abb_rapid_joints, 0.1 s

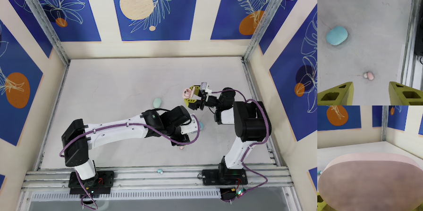R joints -1 104 34 69 -71 0, 356 -150 165, 34 94 0, 94 -34 -1, 58. L joints -69 99 81 -37 5 8, 145 -122 167, 12 -56 -82, -98 -21 0, 35. Camera -179 -9 961, 52 0 -86, -2 -100 -1
T_ROB_R: MoveAbsJ [-0.6,103.6,33.9,69.3,-70.7,0.3], vmax, fine, tool0;
T_ROB_R: g_MoveTo 58.3;
T_ROB_L: MoveAbsJ [-69.3,98.7,81.2,-37.4,5.2,7.8], vmax, fine, tool0;
T_ROB_L: g_MoveTo 35.0;

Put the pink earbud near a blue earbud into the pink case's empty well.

T_ROB_R: MoveAbsJ [-0.5,103.6,33.9,69.1,-70.8,0.0], vmax, fine, tool0;
T_ROB_R: g_MoveTo 17.7;
T_ROB_L: MoveAbsJ [-66.8,104.5,88.3,-47.1,10.6,24.0], vmax, fine, tool0;
T_ROB_L: g_MoveTo 35.9;
